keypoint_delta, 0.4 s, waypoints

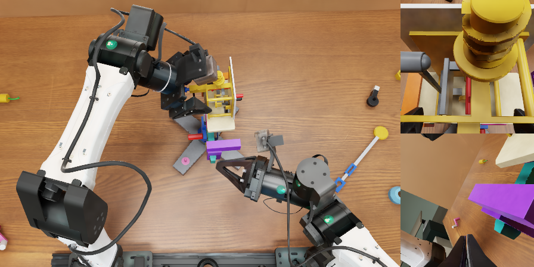R 49 690 175, -93 17 33, 31 83 46, 2. L 10 645 321, 76 65 1, 6 -5 -100, 76. Camera 913, 0 94 34, 100 0 0

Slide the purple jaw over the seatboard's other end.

R498512508499500497502508501 L500500499497502542503497460
